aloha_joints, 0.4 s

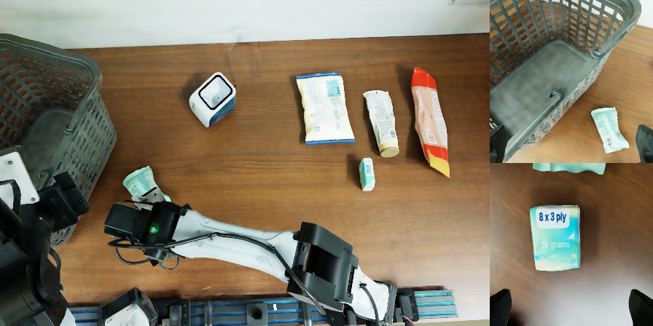R joints 71 124 106 -63 9 38, 169 179 110, 19 11 -98, 55 -84 1, 80. L joints 28 49 80 -69 6 4, 199 339 375, 73 29 -62, 37 -93 0, 89. Camera 15 30 919, 36 -2 -93, -5 -100 0
[0.492, 0.854, 1.396, -1.208, 0.099, 0.076, 0.93, 1.244, 2.162, 1.856, -1.107, 0.153, 0.660, 0.83]

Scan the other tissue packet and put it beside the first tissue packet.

[0.492, 0.854, 1.396, -1.208, 0.099, 0.076, 0.93, 1.247, 2.226, 1.869, -1.056, 0.152, 0.663, 0.82]
